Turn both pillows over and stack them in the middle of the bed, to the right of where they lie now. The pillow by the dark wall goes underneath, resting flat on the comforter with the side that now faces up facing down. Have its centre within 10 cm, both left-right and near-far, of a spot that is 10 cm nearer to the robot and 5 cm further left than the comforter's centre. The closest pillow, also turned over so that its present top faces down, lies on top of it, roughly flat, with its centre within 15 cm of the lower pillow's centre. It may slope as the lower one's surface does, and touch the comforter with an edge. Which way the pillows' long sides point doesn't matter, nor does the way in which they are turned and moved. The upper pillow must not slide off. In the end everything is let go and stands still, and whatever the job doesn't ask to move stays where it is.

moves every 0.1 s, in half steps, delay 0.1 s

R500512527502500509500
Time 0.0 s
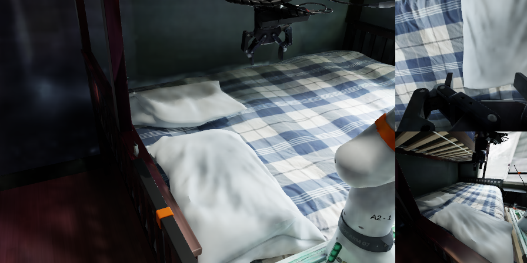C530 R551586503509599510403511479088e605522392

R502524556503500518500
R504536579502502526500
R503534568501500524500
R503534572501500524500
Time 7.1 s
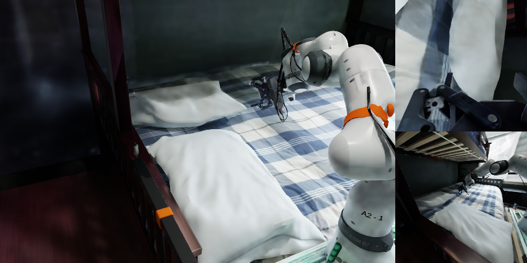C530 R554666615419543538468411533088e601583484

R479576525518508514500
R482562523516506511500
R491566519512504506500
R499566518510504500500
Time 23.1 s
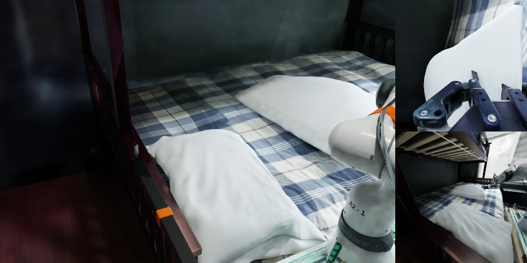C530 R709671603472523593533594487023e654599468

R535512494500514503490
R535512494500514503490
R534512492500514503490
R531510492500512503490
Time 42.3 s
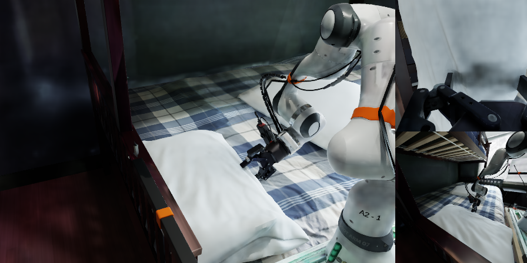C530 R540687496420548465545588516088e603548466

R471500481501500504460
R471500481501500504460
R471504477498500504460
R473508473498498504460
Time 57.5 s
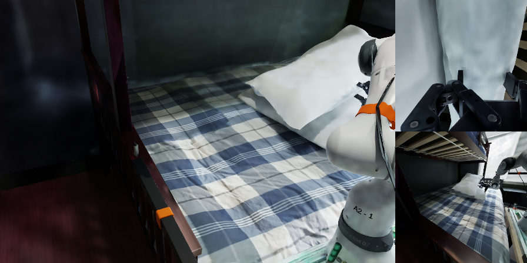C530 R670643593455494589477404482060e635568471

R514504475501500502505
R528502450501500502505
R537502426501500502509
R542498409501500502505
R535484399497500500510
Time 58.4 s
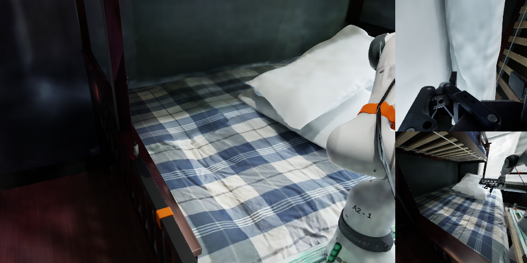C530 R681642573456502590476404490083e636558463

R461394380451508501505
R461418410462508503505
R462444438478506504500
R469478465489504506500
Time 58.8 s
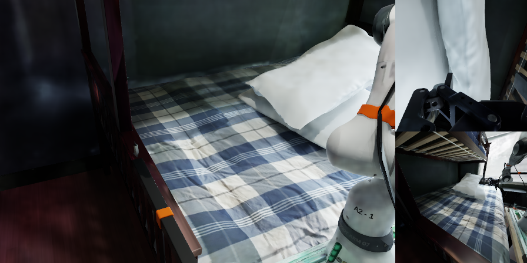C530 R679630561458518589474404507089e630542453

R477506479492502503500
R486516488494500502500
R490510493
R493502498
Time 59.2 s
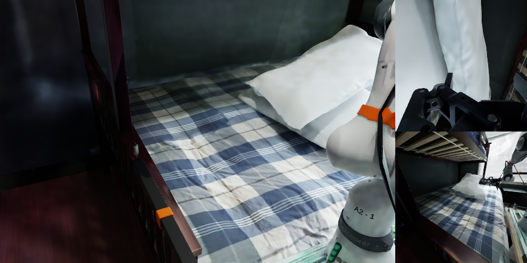C530 R676629558459520589476403510089e627538448

R497496500
R499494498
R502492499
R502494499
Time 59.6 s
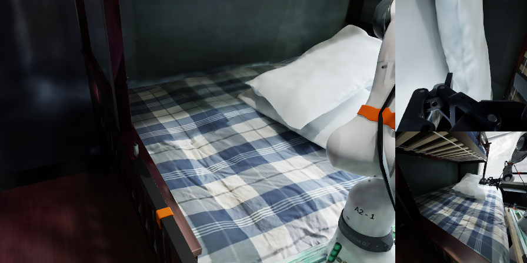C530 R676629558459521589476404511089e627538448

R502496499
hold
hold
hold
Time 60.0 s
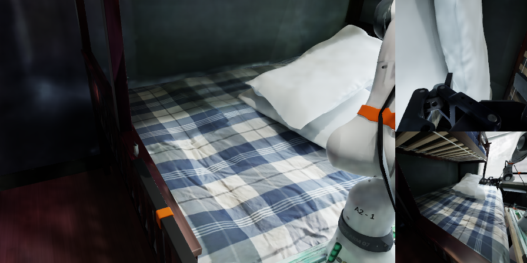C530 R676628558459520589476404511089e627538448

hold
hold
hold
hold
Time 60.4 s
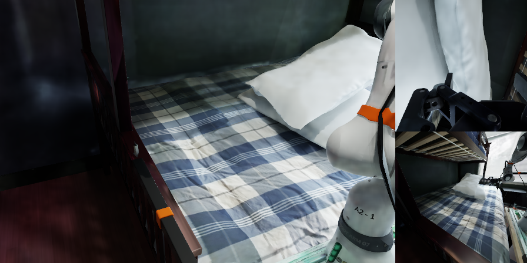C530 R676629558459521589476404511089e627538448

hold
hold
hold
hold
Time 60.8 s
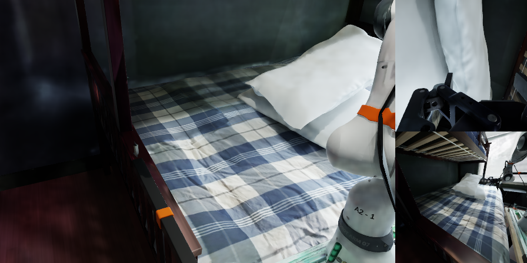C530 R676629558459521589476404511089e627538448

hold
hold
hold
hold
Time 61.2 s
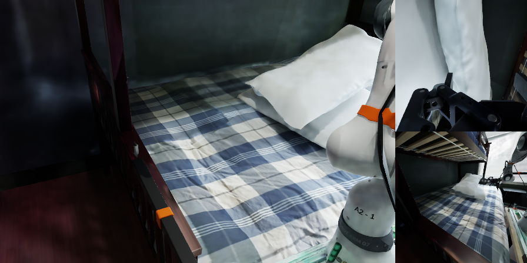C530 R676629558459521589476404511089e627538448

done
